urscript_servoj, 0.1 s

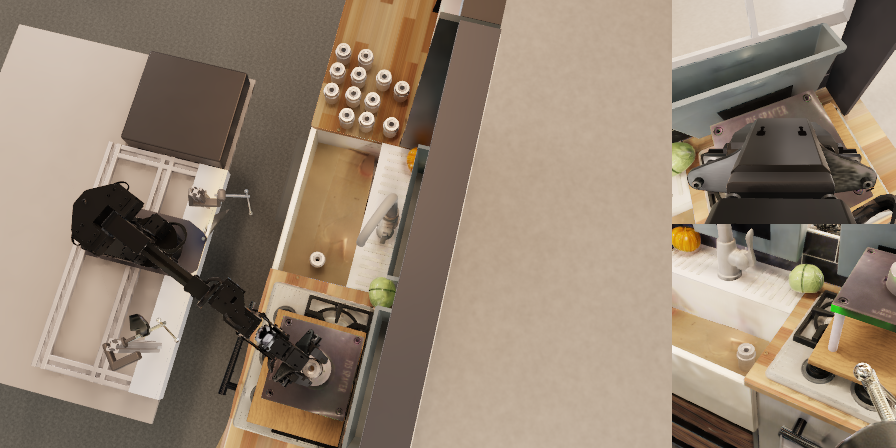R joints -23 -1 16 1 32 -1, 364 -151 206, 64 -27 -72, -39 -92 -1, 34. Camera 399 -114 1241, -5 20 -98, 97 24 0
servoj([-0.4090, -0.0175, 0.2828, 0.0164, 0.5583, -0.0111])
rq_move(82)

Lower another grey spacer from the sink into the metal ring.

servoj([-0.4038, 0.0033, 0.3069, 0.0172, 0.5501, -0.0073])
rq_move(255)
